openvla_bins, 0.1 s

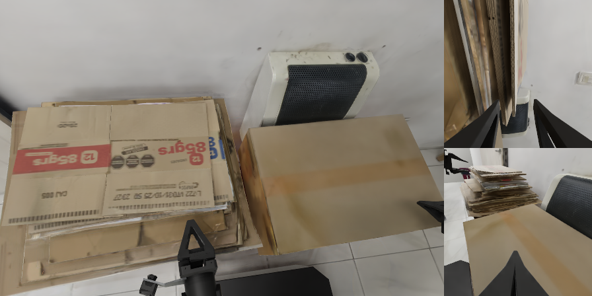R 513 142 635, -93 -29 23, 36 -85 39, 0. L -63 167 514, -22 -80 56, 9 -59 -80, 39. Camera 733, 11 -39 -92

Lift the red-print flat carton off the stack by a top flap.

128 128 128 128 128 128 0 118 129 127 126 125 126 101
